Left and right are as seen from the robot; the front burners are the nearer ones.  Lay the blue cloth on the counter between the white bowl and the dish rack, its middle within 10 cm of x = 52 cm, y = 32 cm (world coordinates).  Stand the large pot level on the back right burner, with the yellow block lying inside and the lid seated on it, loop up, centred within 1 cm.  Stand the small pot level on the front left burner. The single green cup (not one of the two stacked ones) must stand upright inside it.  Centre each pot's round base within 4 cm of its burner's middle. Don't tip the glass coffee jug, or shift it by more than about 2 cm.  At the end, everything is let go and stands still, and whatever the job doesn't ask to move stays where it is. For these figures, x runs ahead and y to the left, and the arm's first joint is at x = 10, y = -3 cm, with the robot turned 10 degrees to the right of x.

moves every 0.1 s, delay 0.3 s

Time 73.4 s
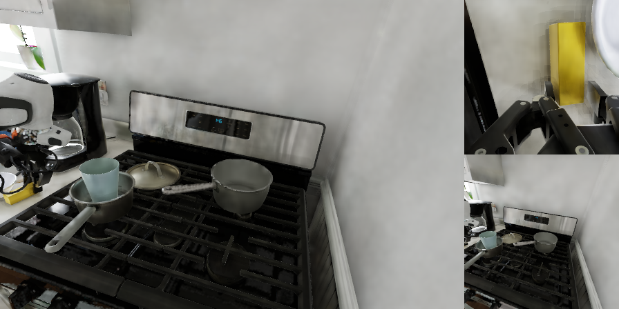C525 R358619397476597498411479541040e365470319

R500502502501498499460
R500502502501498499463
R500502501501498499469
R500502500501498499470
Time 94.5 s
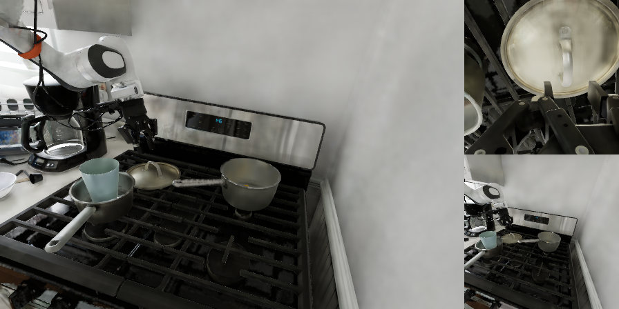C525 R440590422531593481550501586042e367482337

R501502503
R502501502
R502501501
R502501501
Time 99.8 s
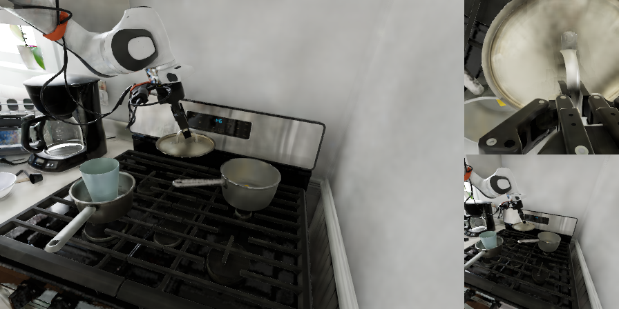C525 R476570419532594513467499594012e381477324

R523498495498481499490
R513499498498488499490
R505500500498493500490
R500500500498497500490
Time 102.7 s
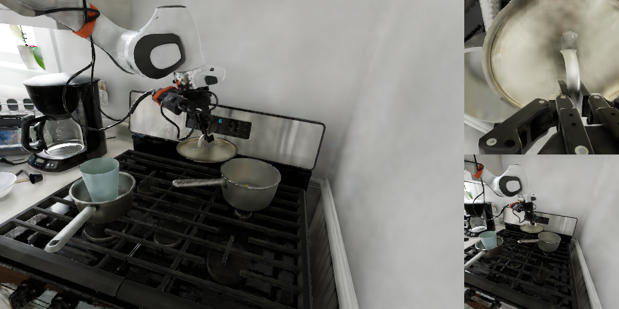C525 R494569411527594520438501579012e390480322

R572513496502503502490
R561519500502502502490
R551525504503501502490
R534530509503499501490
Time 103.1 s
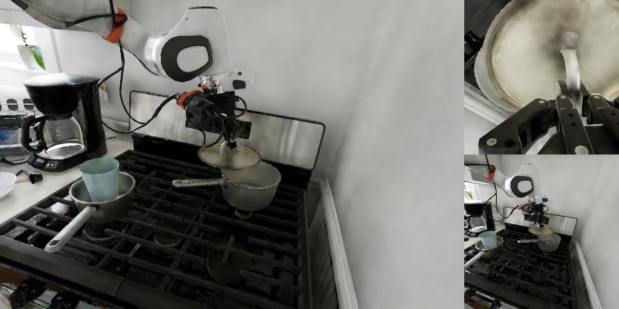C525 R510569404527595517442502581012e398485323

R522533511503499501490
R513526512503498501490
R509516512504498501490
R508508510505499501490
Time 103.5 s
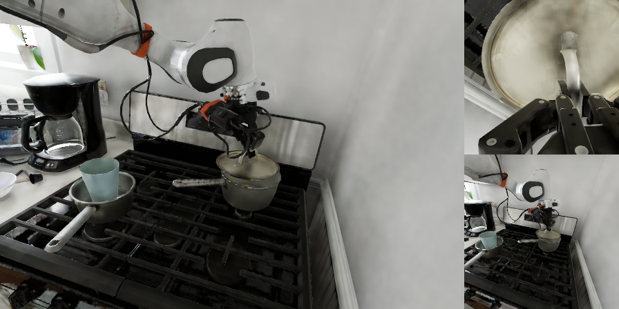C525 R525574400527595515445502583012e407496325

R507504509505499501490
R507504508504499501490
R506506507504499501490
R506507505503499501490
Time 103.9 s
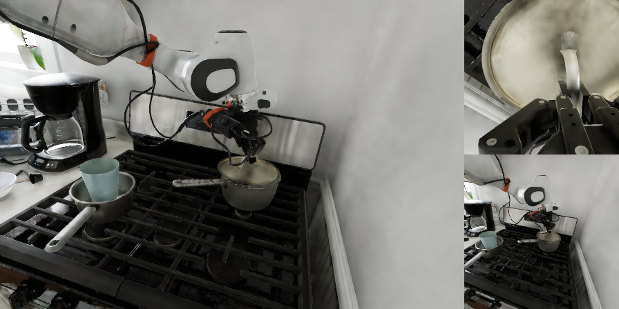C525 R526578402526595515444503583012e409500327

R504506504
R503503503
R501500502
R500499502
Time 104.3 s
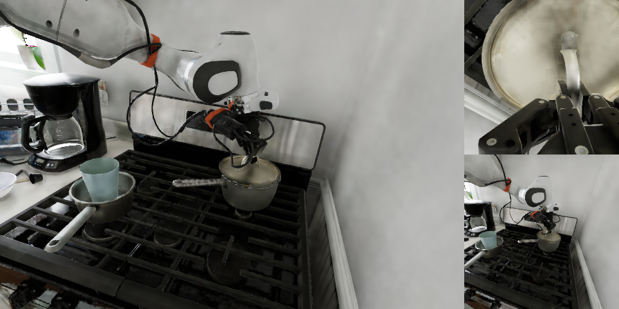C525 R527579403525595518444500583012e410501327

R499498501
hold
hold
hold
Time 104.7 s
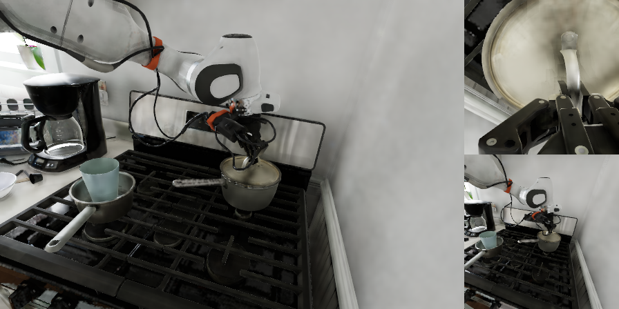C525 R528580404525595519443499582012e411503327

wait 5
R499500499500500500533
R499500499500500500533
R499500499500500500532
R498501498500500500523
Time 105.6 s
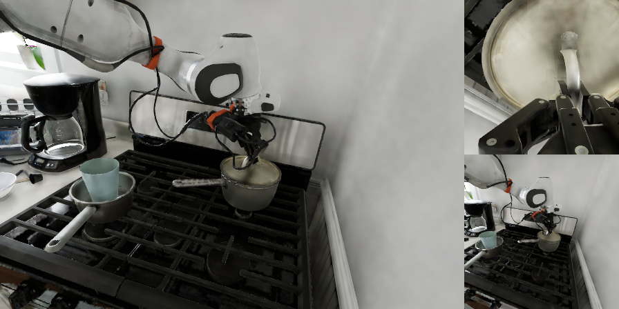C525 R528579404525595519443499582013e411503327

R498502498500500500515
R498502498500500500506
R498502498
R498502498
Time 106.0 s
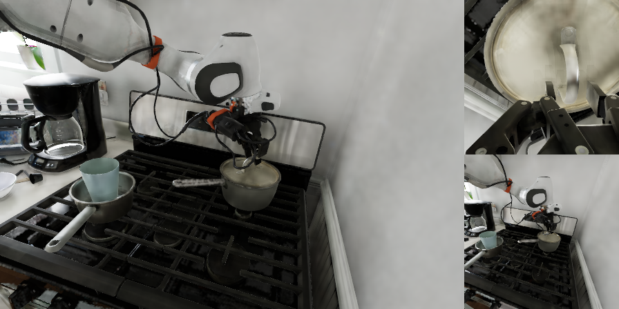C525 R528579404526595519443499582042e411503327

R498501499
hold
hold
hold
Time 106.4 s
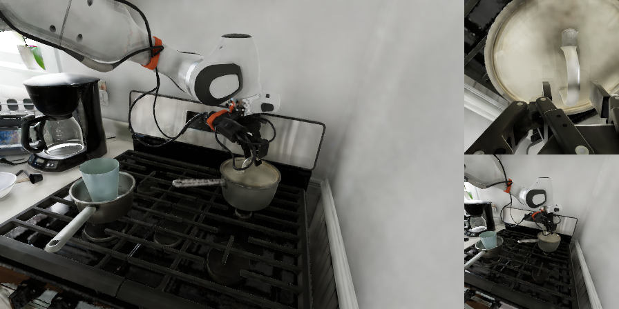C525 R528579403526595519444499583045e411502327

hold
R498490498
R495479496
R486464490
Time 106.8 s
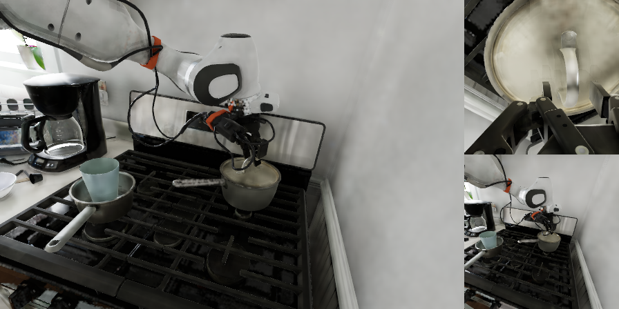C525 R527579403526595519443499582045e410502326

R476452485
R462450478498500501540
R450453472498500502540
R440459468497500502540
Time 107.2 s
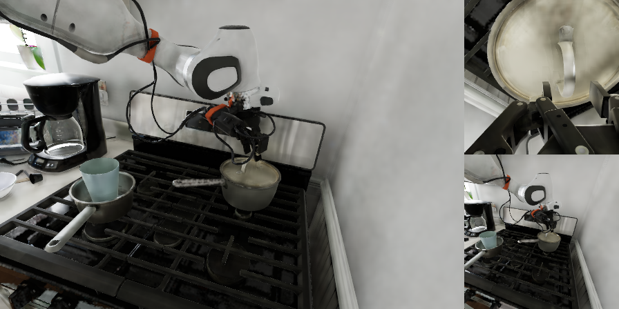C525 R527573403527594520443499582045e408498325

R436464464497500502532
R437468464497501501524
R440471465497501500515
R451477471498502500507
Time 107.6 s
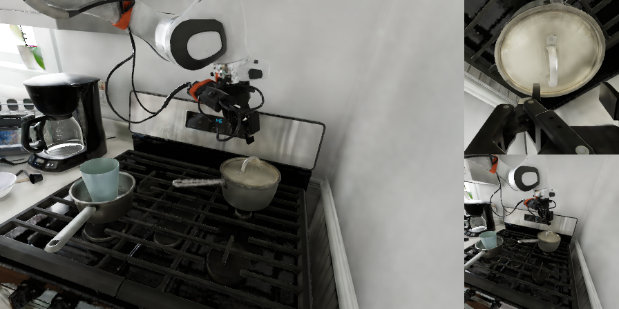C525 R515559398526594521443497582068e399484319

R462482477498503499500
R478489485498503499500
R491495491498503498500
R500498496498503498500
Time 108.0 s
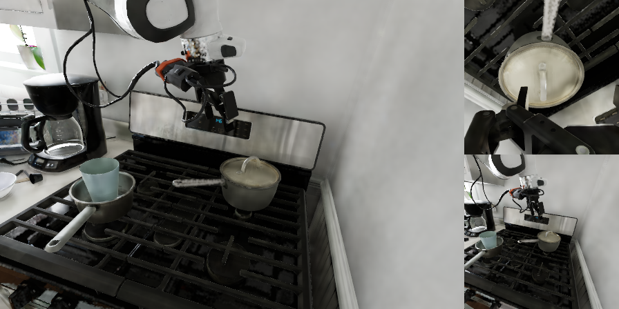C525 R499550390524595521441497581088e386472310

R504499498498503498500
R506498500499503497500
R506497501499503497500
R505497501499503498500
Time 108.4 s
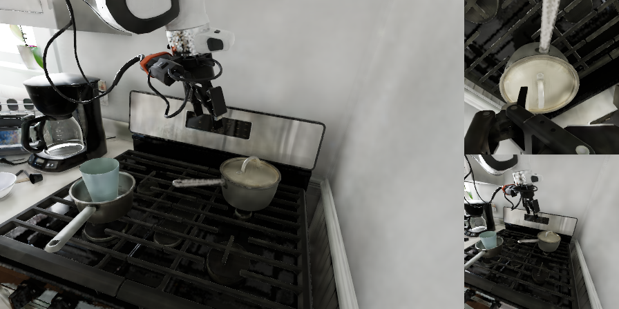C525 R494548387523595520441497581088e382469305

R503498501
R503498501
R503498501
R503498501
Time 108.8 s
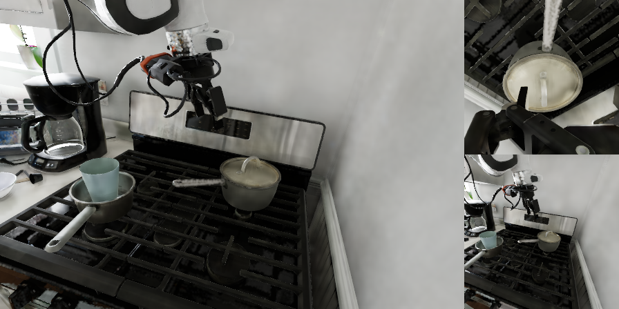C525 R494548387525595519443499582088e382469305

R502498501
R502499501
hold
hold
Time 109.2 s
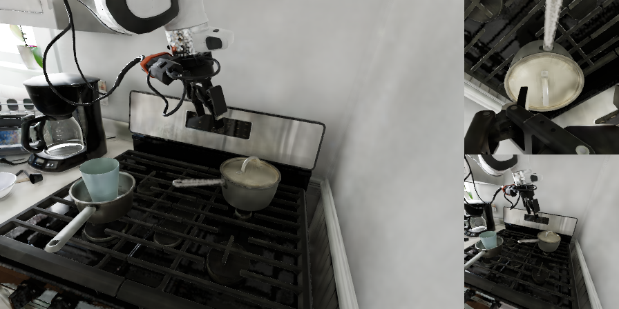C525 R495548387526595519444499583088e382469306

hold
R500502500
hold
hold
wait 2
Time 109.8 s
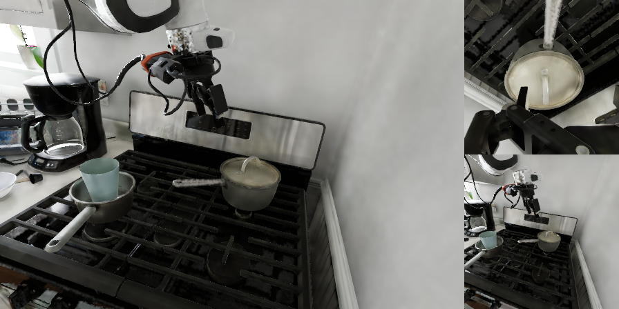C525 R495548387526595519444499583088e382469306

hold
hold
hold
hold
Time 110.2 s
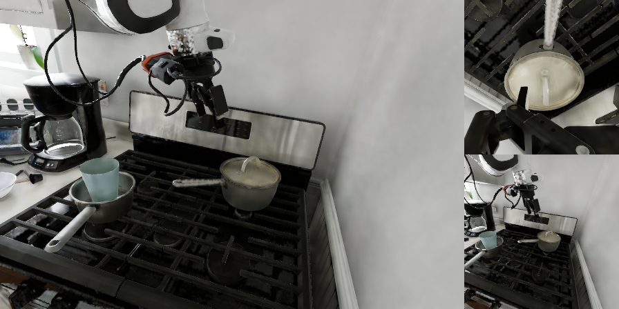C525 R495548387526595519444499583088e382469306

hold
hold
hold
hold
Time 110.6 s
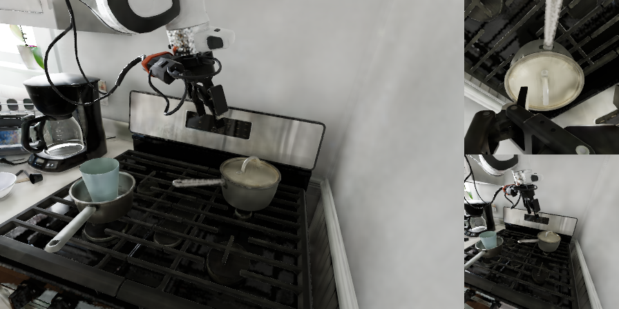C525 R495548387526595518444499583088e382469306

hold
hold
hold
hold
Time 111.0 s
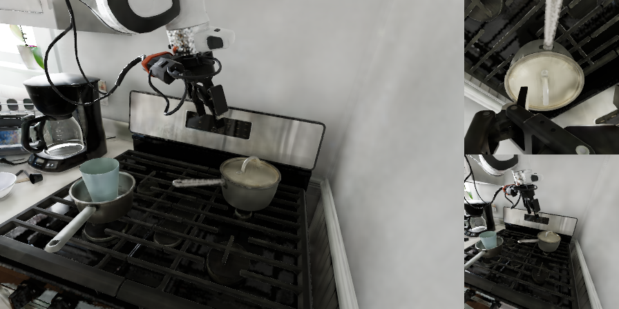C525 R495548387526595518444499583088e382469306

hold
hold
hold
hold
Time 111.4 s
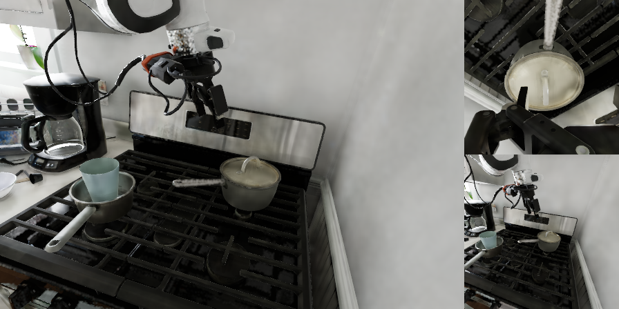C525 R495548387526595518444499583088e382469306

done
